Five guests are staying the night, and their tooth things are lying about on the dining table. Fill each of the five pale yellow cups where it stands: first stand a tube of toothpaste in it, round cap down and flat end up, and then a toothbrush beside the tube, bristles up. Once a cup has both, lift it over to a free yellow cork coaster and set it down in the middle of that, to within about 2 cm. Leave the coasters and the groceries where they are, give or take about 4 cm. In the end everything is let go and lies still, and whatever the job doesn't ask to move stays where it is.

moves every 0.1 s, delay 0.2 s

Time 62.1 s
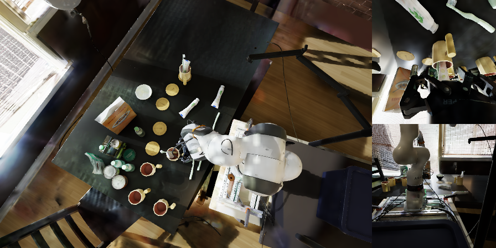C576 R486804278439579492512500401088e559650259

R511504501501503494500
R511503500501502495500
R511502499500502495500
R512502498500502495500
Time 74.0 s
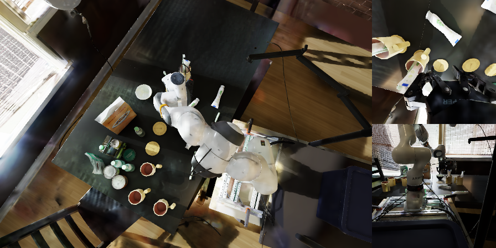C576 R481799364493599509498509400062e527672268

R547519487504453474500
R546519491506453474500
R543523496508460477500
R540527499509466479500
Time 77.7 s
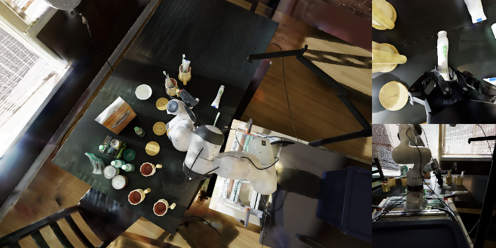C576 R503832357524594525571500430032e516687268

R501494499499499499472
R501486499500499499472
R498469493499499500472
R495453487e521463480
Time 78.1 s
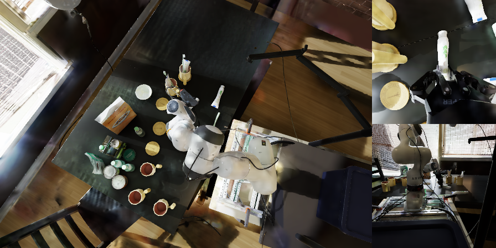C576 R503832358524594525571501430028e516687267

R484443463494498503490
R477440438488498506490
R470442417478497513490
R468445406469495518490
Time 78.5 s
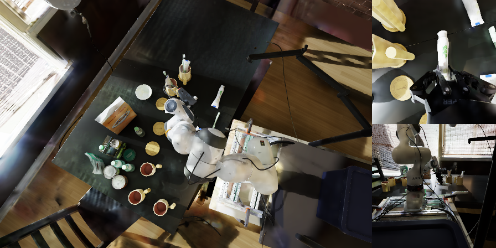C576 R497822354521595525573502432028e521680264

R468446403462493523490e584429531
R466445403458491527490e581440536
R465441408458490529490
R464439411459488529490
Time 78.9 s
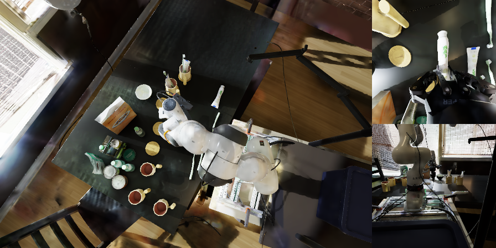C576 R484811328502600495577495436028e535665266

R464439412462487527490
R463442412464486525490
R460445413467486522490
R457448416468486520490
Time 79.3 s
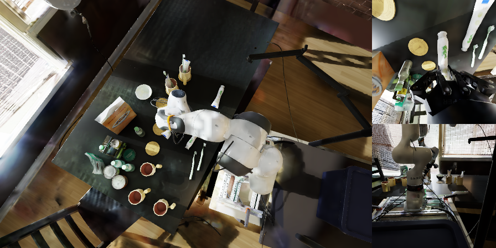C576 R471795303477587456584495446027e547657273

R455454417469486518490
R454460418470485516490
R453472420474487513490
R452481421478488510490
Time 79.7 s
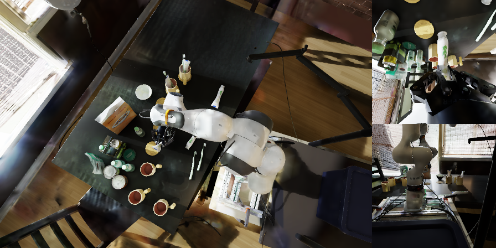C576 R456780278468562428591499458027e547657273

R457492428484490506490
R463499435489492503490
R475506454494494501490
R485510468497496500490e484513499
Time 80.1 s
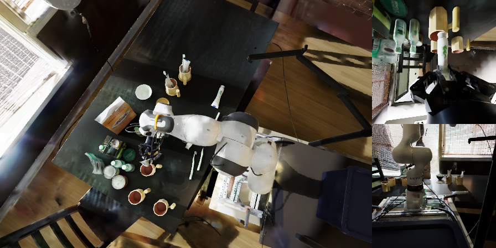C576 R442776256469545416594501466027e539662272

R494508484498497499490e491508501
R499505493
R502502498
R503500499
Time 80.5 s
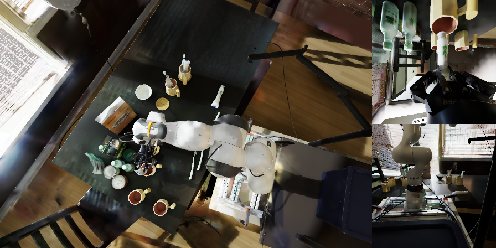C576 R437778248471543414595500468027e535665272

R503499497
R503499496
R503499496
R503499497
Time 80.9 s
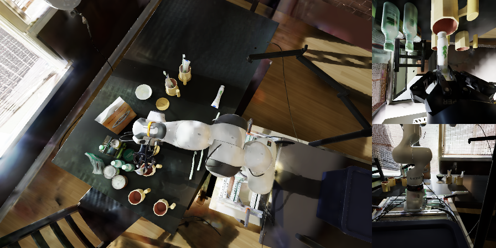C576 R437778249471543414595500468027e535666272

R503500499
R503500499
R503500500
R503500500
